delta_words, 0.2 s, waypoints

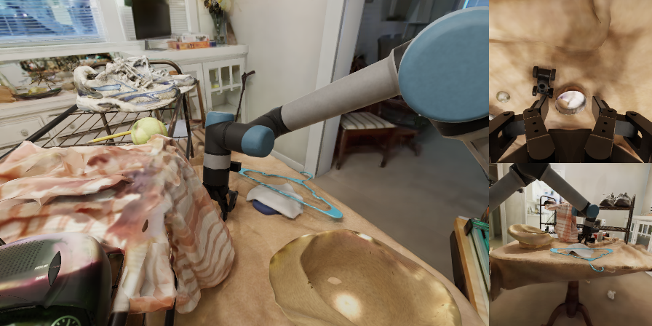R -103 499 520, -11 95 -28, 93 0 -36, 54. Camera 523, -1 52 85, 100 2 0

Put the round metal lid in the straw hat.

R right 0 close 40
